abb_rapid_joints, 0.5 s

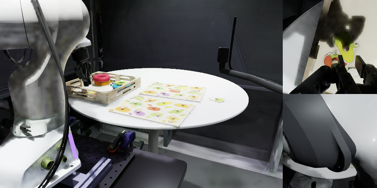R joints 47 29 -17 -120 -1 142 109, 507 251 59, 3 -17 -98, 97 24 -1, 27. Camera -346 -408 371, 86 38 -33, 40 -92 0
MoveAbsJ [47.2,29.1,-17.5,-120.4,-0.6,142.1,109.1], vmax, fine, tool0;
g_MoveTo 26.5;

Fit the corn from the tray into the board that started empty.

MoveAbsJ [47.0,32.2,-16.7,-119.9,0.3,144.5,109.0], vmax, fine, tool0;
g_MoveTo 26.6;
